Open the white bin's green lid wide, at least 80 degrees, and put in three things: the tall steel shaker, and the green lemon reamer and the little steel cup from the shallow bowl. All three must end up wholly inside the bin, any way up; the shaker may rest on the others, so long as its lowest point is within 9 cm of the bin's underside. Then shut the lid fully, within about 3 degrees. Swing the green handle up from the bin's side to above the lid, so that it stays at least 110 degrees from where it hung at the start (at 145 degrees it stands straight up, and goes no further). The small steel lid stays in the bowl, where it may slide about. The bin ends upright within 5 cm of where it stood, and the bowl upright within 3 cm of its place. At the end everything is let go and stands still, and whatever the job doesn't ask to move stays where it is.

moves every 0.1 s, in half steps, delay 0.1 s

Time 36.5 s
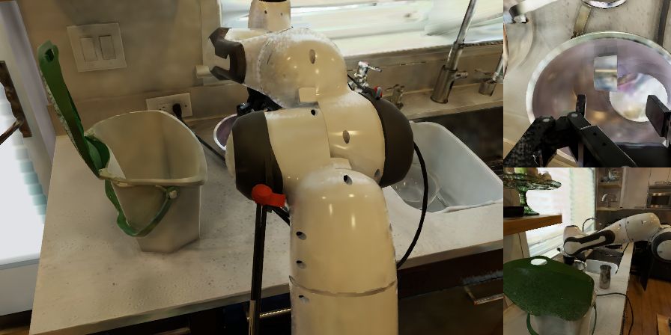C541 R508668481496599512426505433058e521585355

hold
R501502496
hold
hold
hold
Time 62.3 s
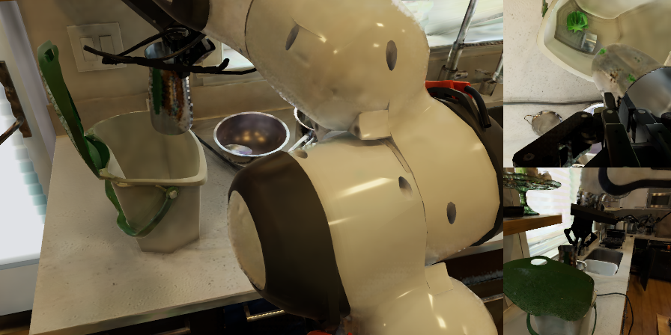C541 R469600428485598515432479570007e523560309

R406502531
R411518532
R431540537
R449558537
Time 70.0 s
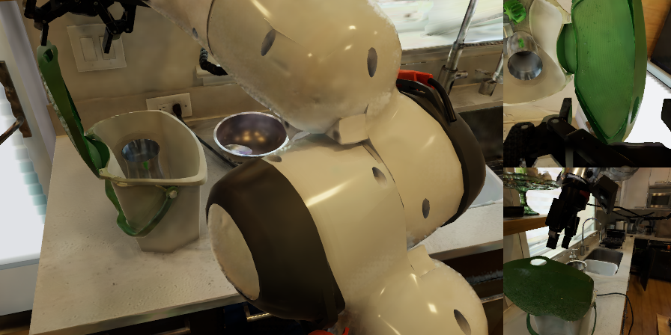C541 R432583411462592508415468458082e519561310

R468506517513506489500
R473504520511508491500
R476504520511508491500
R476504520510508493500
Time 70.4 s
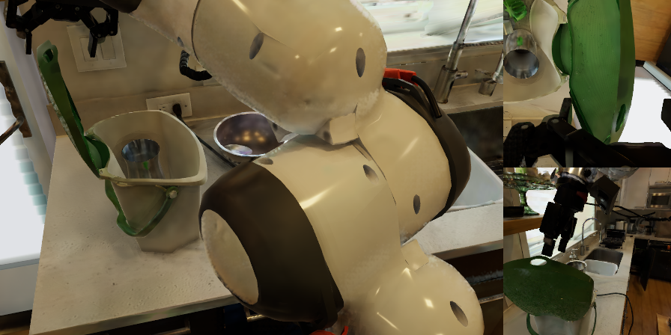C541 R428584409466594510415474455082e517561311

R476504520512508494500
R476502520512508494500
R477502518512510494500
R482502519511510495500
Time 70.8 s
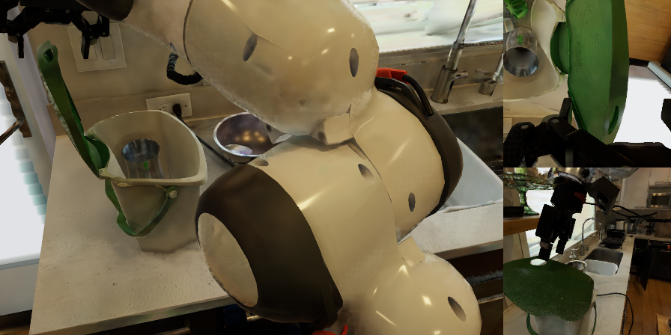C541 R425584408468594512414477455082e517561311

R485500521508508496500
R491500523507508497500
R492500524507508497500
R492500524507508497500
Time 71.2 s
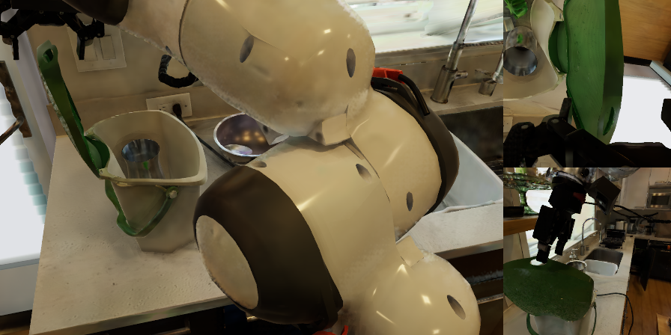C541 R424585408469594513414478455082e516561311

R492498524507508497500
R493498520506506499500
R493500513
R497500508
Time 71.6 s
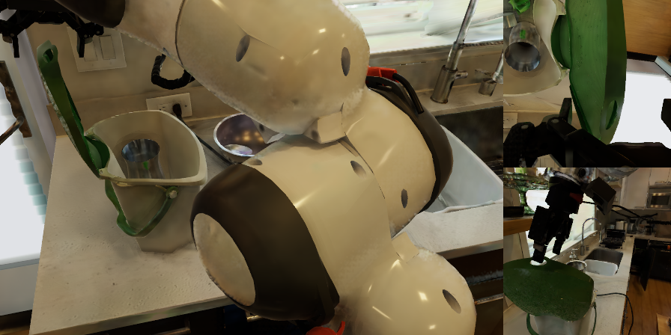C541 R423585410470594516412480457082e516561312

hold
hold
hold
hold
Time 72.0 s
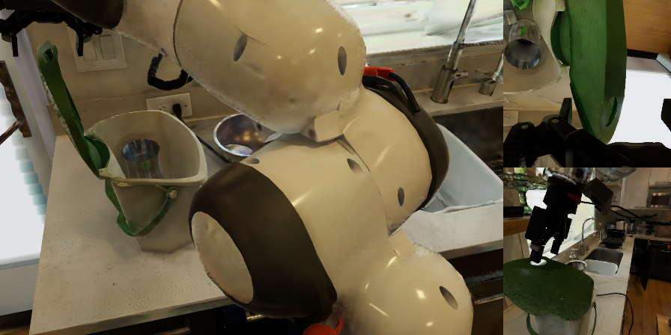C541 R423585411470594517412480457082e515562312

hold
hold
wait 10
R504522498507500487500
R507544500512500474500
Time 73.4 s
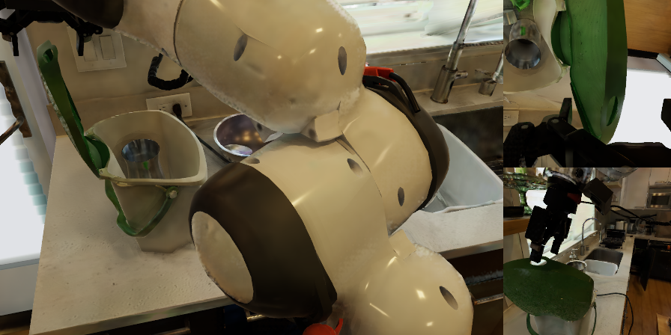C541 R423585411471594517412480457082e515562312

R515562503515500469500
R518570506515500469500
R538552520503502492492
R558532529494502515492
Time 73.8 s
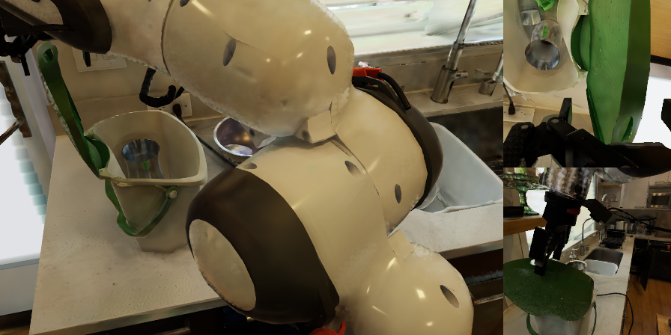C541 R425592412484596523411495455081e515561312

R578514539487502532488
R591506538482500542495
R593508535482500542492
R585514532484500540500
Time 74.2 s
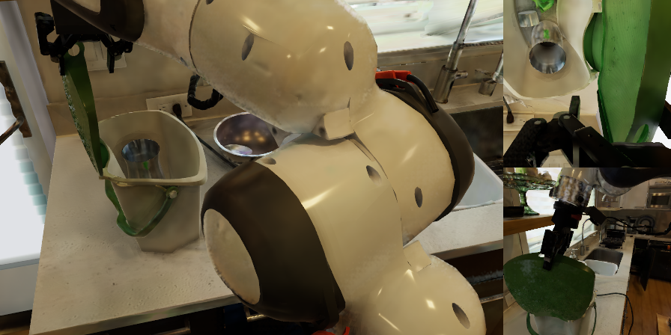C541 R435595419471594516412481457068e519561310

R575524529484500540500
R568532529482500542500
R563540528482500542500
R561546529482500542500
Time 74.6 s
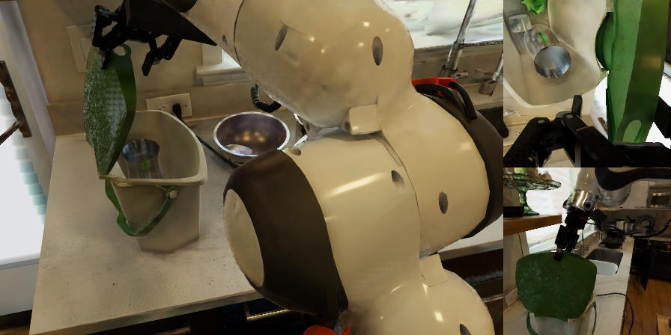C541 R448598425453588508417460461064e523560310

R556552528483498537500
R553556529483496534500
R547564527479492532500
R543566526476490530500
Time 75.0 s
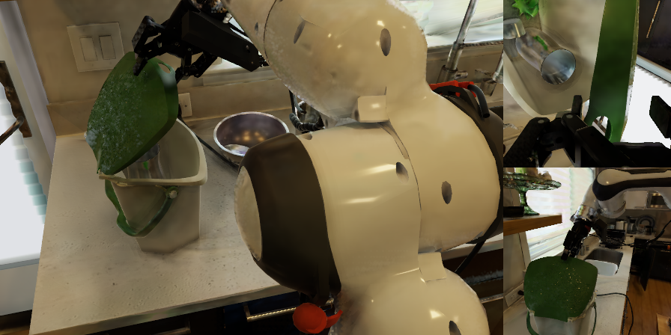C541 R458606430438579500426442465064e525561313

R536570526473488530505
R531572529472486529505
R524572532472484529507
R519572536473484530500
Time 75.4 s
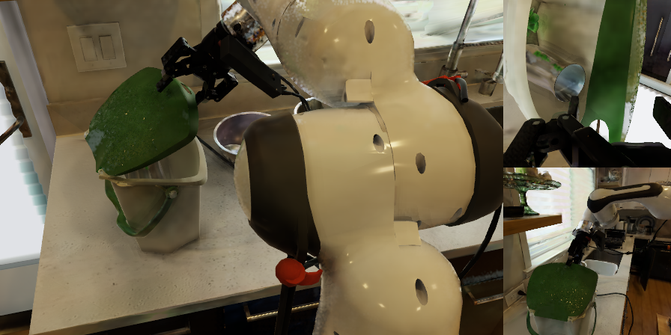C541 R465618432429569487436429470070e525563322

R512568538476484527506
R509566536478484526500
R504562532481484523507
R501558530485484521500
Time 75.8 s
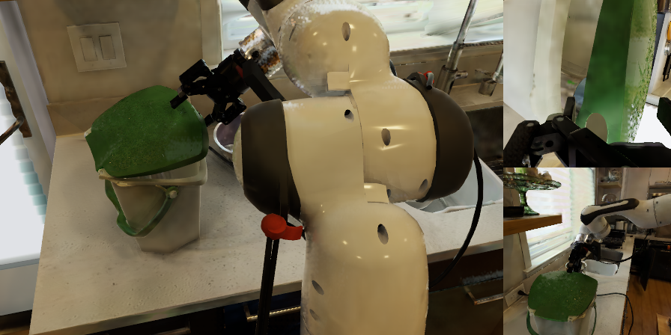C541 R468631435423558474447419476076e524569335

R497546525487488518505
R495536521491492516500
R493528517495496514500
R493524513495498514500
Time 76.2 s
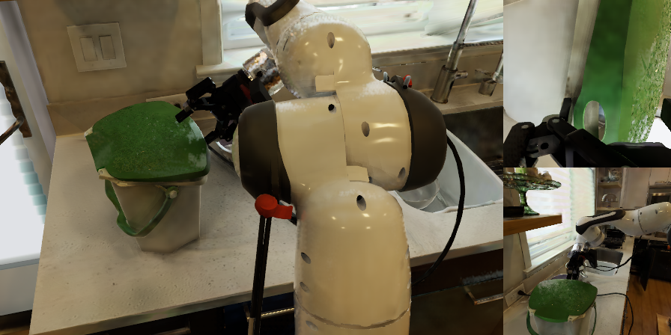C541 R468641436422552466452415479081e524575344

R509516514499500512500
R524512518502504511500
R544504522504508508500
R551498522504510508500
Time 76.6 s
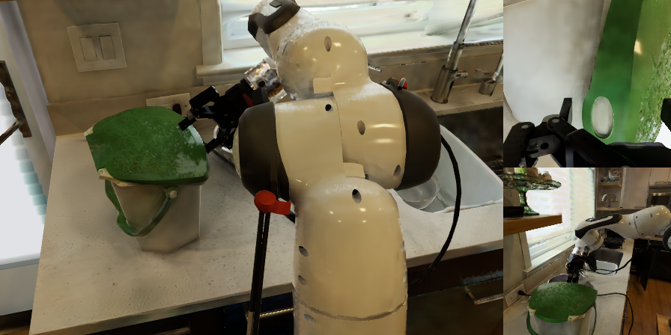C541 R470646438421551466454414479081e524577347

R549494521505510506500
R538494515505508506500
R529494511504506505500
R523494506504506505500
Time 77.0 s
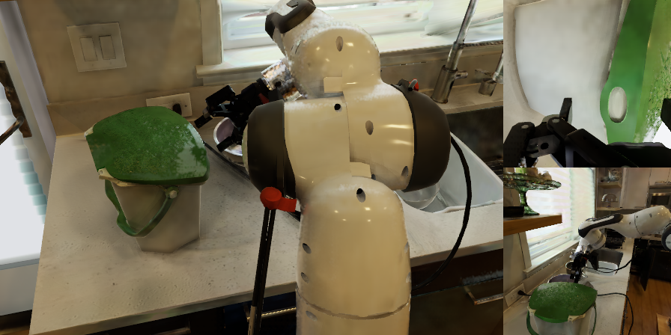C541 R477646440420551470453414478081e526577347

R520494507504506505500
R521494505504506505500
R523494506505506504500
R523494506505506504500
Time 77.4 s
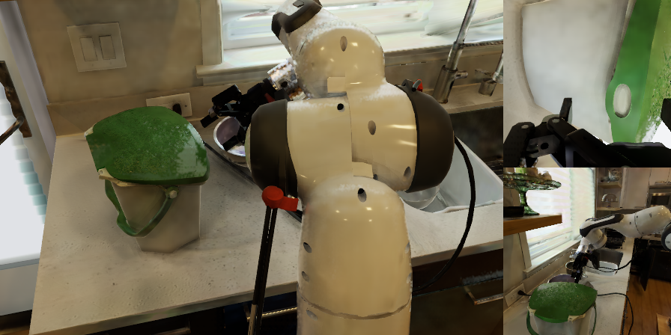C541 R480646441419552472453414478081e527577347

R521494505505506504500
R513494502502506504500
R509494501502506504500
R504494498502504504500
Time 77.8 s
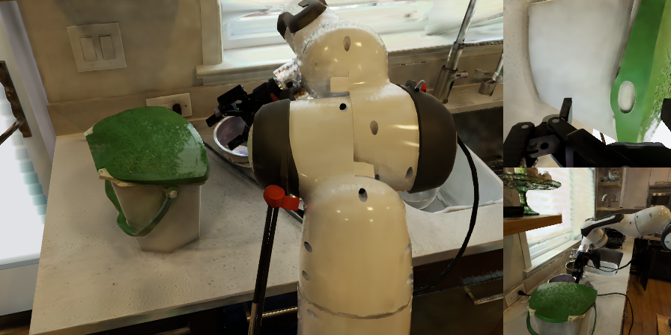C541 R482647442419552473453415477081e528577347

R504492498
R504492498
R503492500
R501492498
R498492499
R496494499
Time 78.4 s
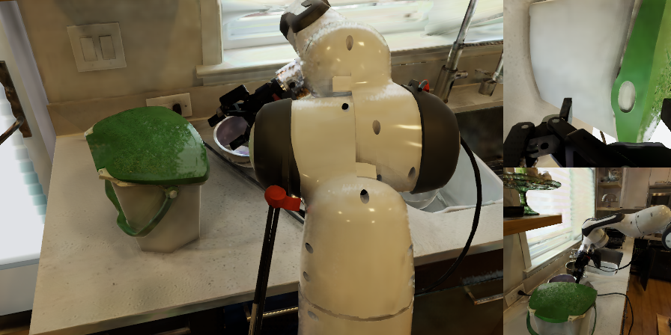C541 R483646442418552474453415477081e528576346

R496498499
R496500502
hold
hold
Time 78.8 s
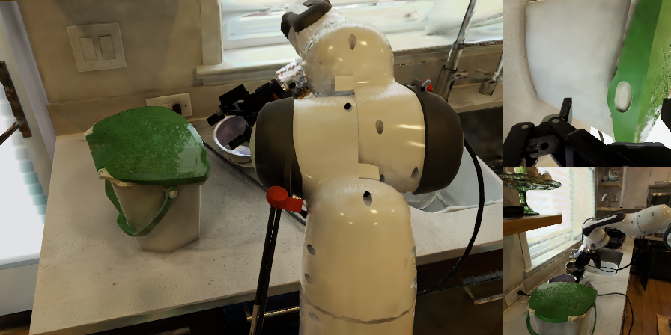C541 R483646442418551475454414477081e528576346

hold
hold
R517506483506510502490
R533512465513522502490
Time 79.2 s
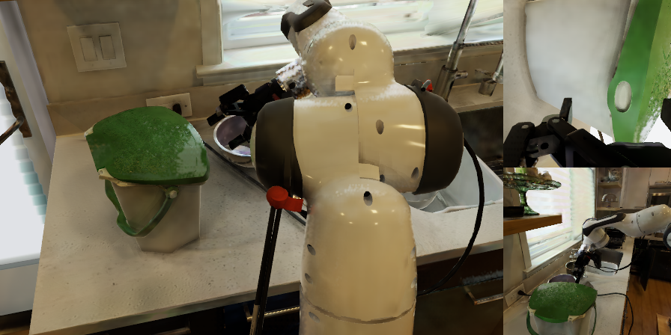C541 R483646442417551476454414477081e529575344

R548516441519530504478
R557512421521536505487
R555508407524536505475
R551510399524536505484
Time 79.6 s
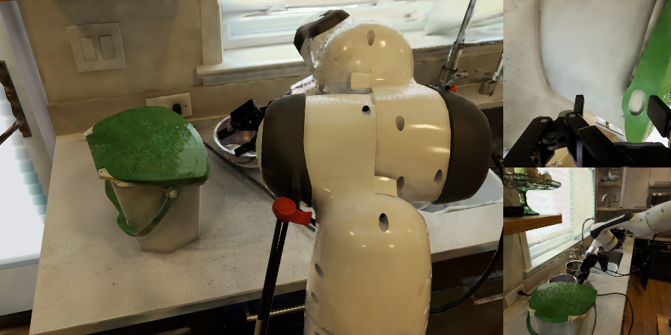C541 R489650438414551492452416476059e530569334

R538514392525534503475
R530518391524530500482
R516520388524526495480
R507520391522522494489
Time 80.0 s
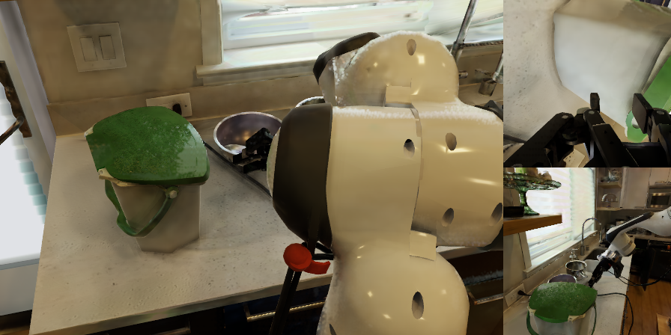C541 R496653426415550513448418475033e532561315

R493520394520516490483
R481520397518512488491
R467520402519506484487
R461520407517504483494
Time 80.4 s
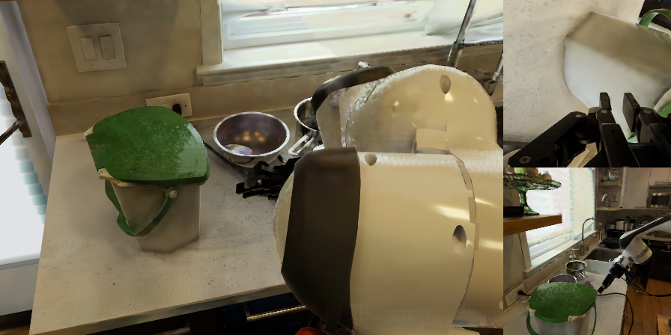C541 R496658412419553525441424472015e532559297

R453522412518502476489
R449522417521502471494
R447520427523500465493
R444518437524500460500
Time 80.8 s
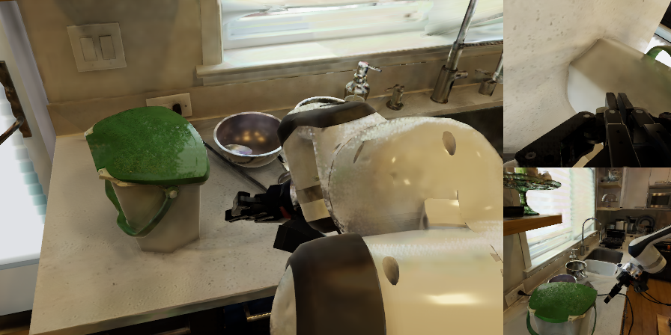C541 R490663400428562530431435468003e531560281

R447514454525498459500
R447510467523500458500
R449508478522500456500
R449508485520500458500
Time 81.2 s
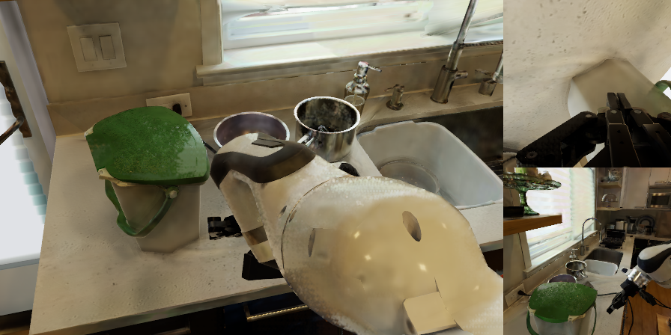C541 R483667393444573539418458461001e529563269

R447510491520498458499
R446512493520498458499
R445514495519498457499
R444518496517498456499e432504502
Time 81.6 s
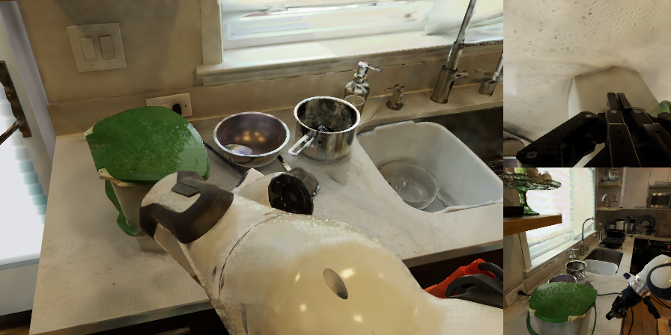C541 R477669391462579548411483458001e525565266

R442520498516498455499
R447520501516500455499
R446516510518500458499
R443508518520500462499
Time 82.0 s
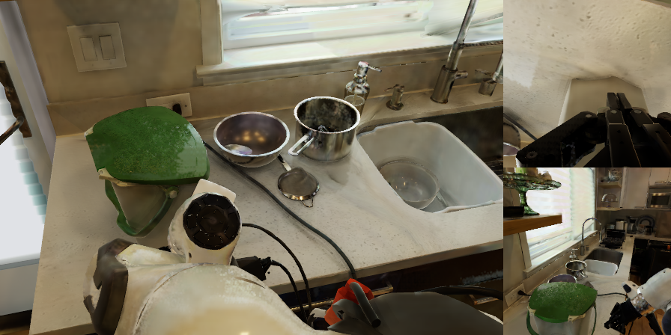C541 R470673389481581555411509456001e513567262

R446498530518498476499
R451490536514498488499
R456486540511498495499
R462488532504498501499
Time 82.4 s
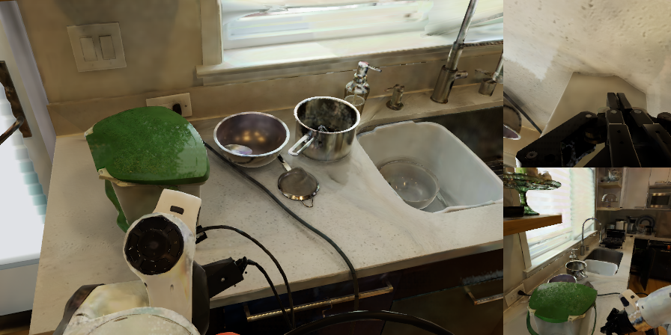C541 R465675392493578563413526458001e500573259

R460490528502496504499
R458492524501496506499
R456494523503496507499
R455496524500496507499
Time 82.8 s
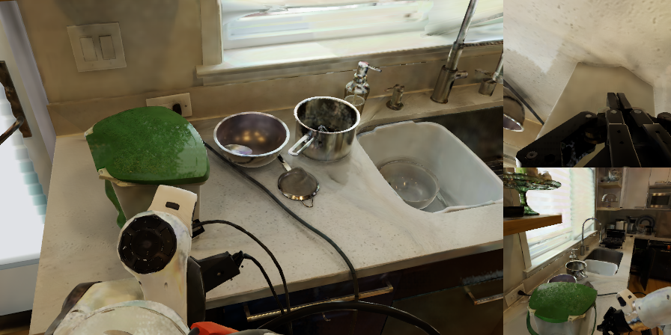C541 R465674395494576565413528459001e497573261

R455496524500494507499
R456496523500494507499
R460496518500496507499e496484539
R463496513498496506499e498488530
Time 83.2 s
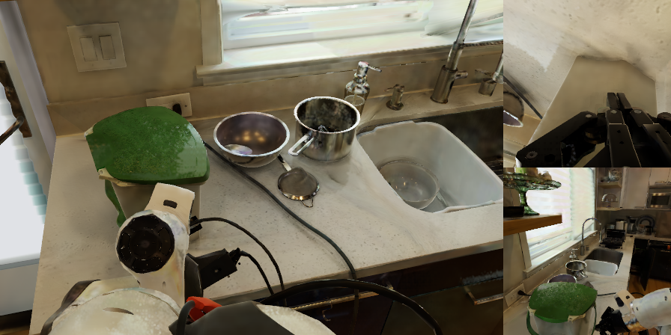C541 R463674397494575566413529459001e496572264

R466494510498496506499
R467492508498496506499
R467494508498496506499
R473496507496496505499
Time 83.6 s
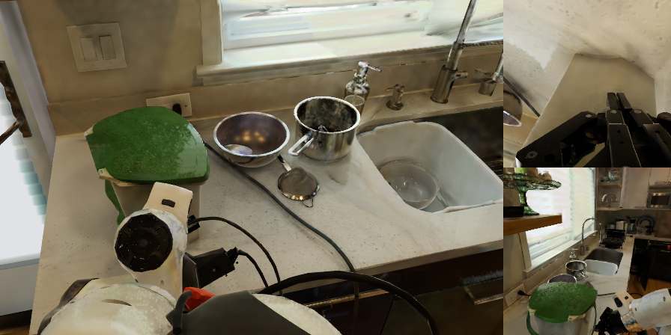C541 R462673398493574566413528459001e496572266

R482498504
R490500503
hold
hold
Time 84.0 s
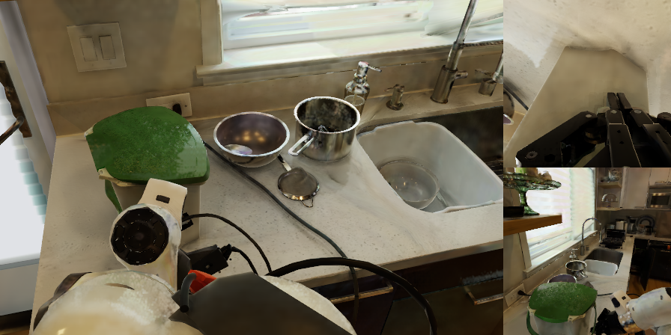C541 R458673399490575565413526458001e496571268

R504500498
R504498498
R504498498
R504498498
R504498498
R504498498
hold
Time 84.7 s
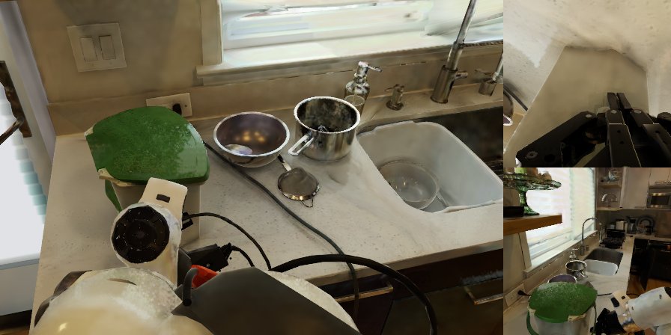C541 R458673399490575565413526457001e496570269

hold
R501500496
R501502496
R501502496
hold
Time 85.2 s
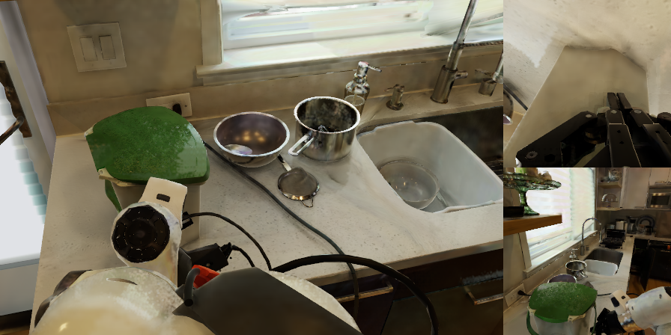C541 R458673399490575565413525457001e496570268

hold
hold
hold
hold
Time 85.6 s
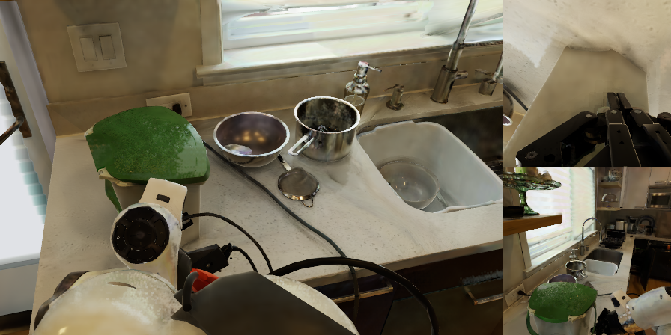C541 R459673399490575565413526457001e496571268

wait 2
R485494494503498502499
R469486488506498505499
R456476483510496507499
R446466483511498508499
R440452481513498509499
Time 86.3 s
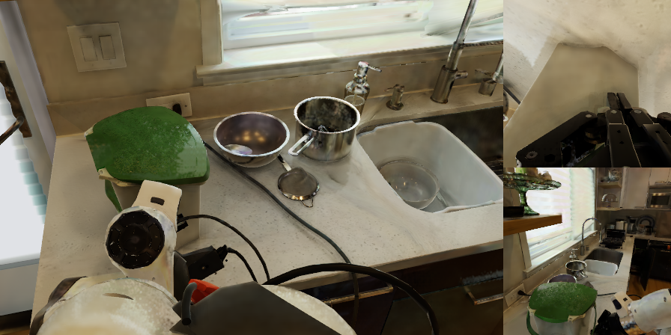C541 R455672396488574566414526456001e497571266

R436440483513498512499
R436428483513498512499
R439418486512500511499
R453410490509500511499
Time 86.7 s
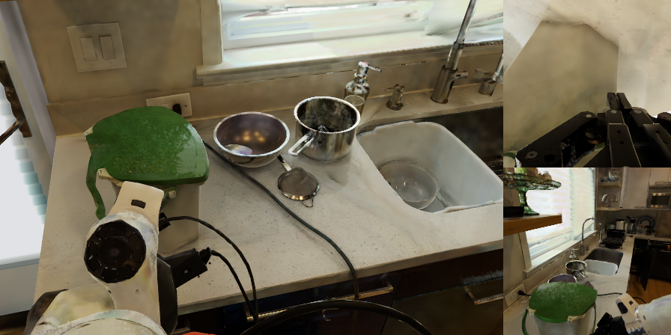C541 R447665393484570570414525455001e498575258

R462402495507500510499
R474398498506502509499
R483398503504502508499
R496398509504502505499
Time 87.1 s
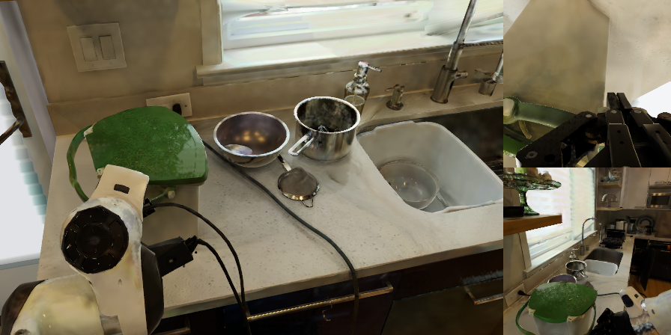C541 R442653392481568571413523456001e500580248

R504400515
R516406522
R524410525
R535418530
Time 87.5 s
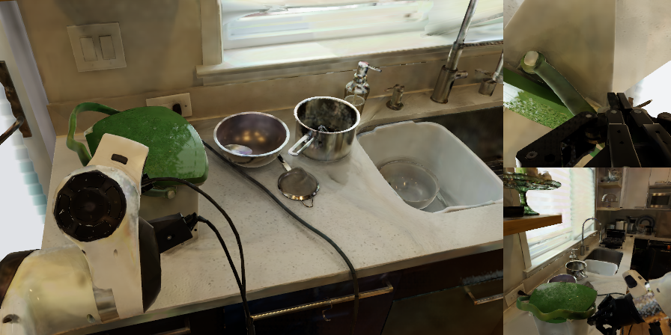C541 R444639393481566572412521457001e502584242

R541424532
R545436533
R547446534
R531466525
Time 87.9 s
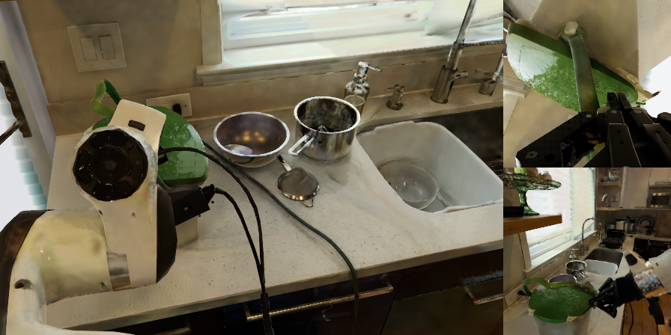C541 R451628397481566573412521458001e503585241

R514480518
R500492510
R494496508
R494496508
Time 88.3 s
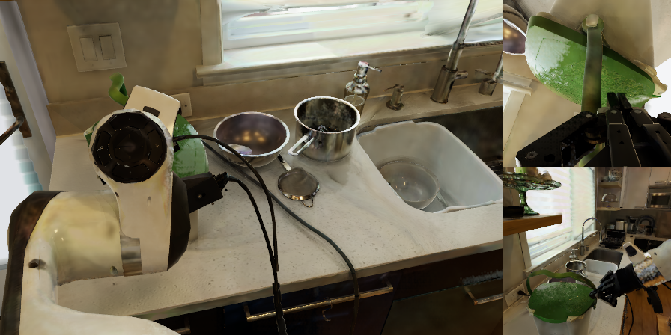C541 R455625398481566573412521458001e504584242

R494496508
R494496508
R497498508
R499500509
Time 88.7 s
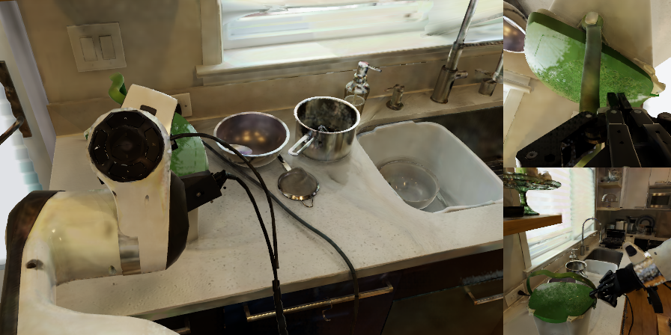C541 R454625398481566573413522457001e504584242

R501502508
R501502508
R501500506
hold
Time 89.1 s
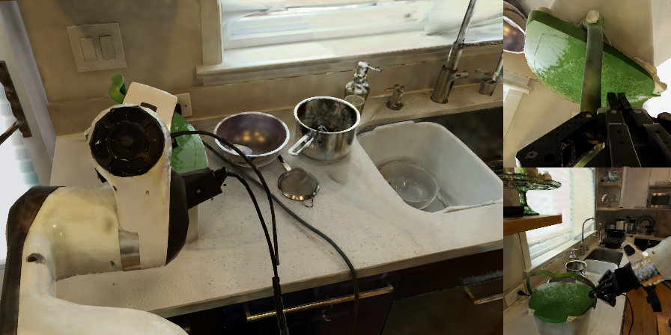C541 R454625399481566572413522456001e504583243

hold
hold
hold
R509502474496502499499
R518504451492502497499
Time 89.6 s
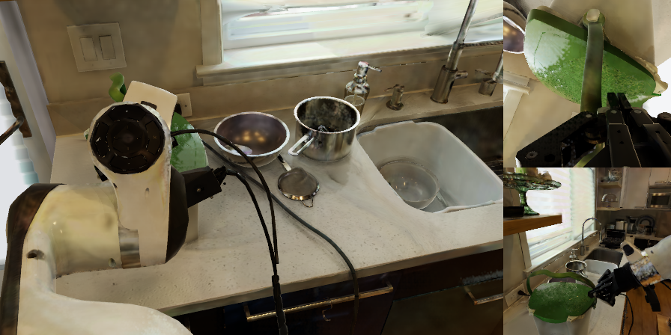C541 R454625399481567572413522456001e504583243

R526498433489504495514
R533492420487504493511
R528492434492506497509
R529492442494506498518
